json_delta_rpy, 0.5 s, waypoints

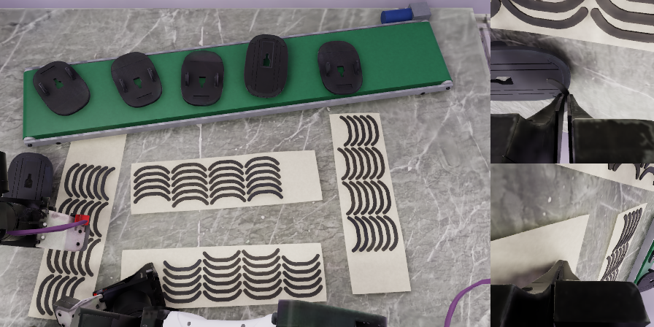R 159 151 14, 62 34 -71, 69 18 70, 0. L 235 376 39, 27 1 -96, -96 7 -27, 4. Camera 2 -5 863, 39 -1 -92, 3 -100 2

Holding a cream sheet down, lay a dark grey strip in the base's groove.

{"right": {"position": {"x": -0.8, "y": -4.0, "z": -8.9}, "rotation": {"roll": -1.0, "pitch": 1.5, "yaw": -0.1}}, "left": {"position": {"x": 2.0, "y": -3.8, "z": -5.5}, "rotation": {"roll": -1.3, "pitch": -1.6, "yaw": -1.5}, "grip": 0.00}}
